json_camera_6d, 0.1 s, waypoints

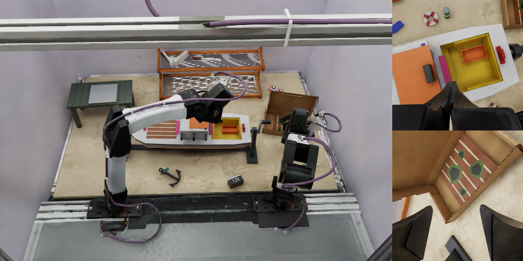R 389 -17 1443, 33 -27 91, 44 89 10, 70. L 68 -56 1288, 22 -16 96, 96 21 -19, 0. Camera 1172, 0 -66 -75
{"right": {"position": [0.389, -0.017, 1.443], "rotation": [0.839, -0.361, -0.408, 0.435, 0.894, 0.104], "gripper": 0.070}, "left": {"position": [0.068, -0.056, 1.288], "rotation": [0.167, -0.965, -0.202, 0.960, 0.206, -0.188], "gripper": 0.000}}

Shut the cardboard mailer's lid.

{"right": {"position": [0.387, -0.015, 1.432], "rotation": [0.635, -0.694, -0.340, 0.734, 0.679, -0.016], "gripper": 0.070}, "left": {"position": [0.068, -0.055, 1.288], "rotation": [0.170, -0.963, -0.209, 0.959, 0.211, -0.190], "gripper": 0.000}}
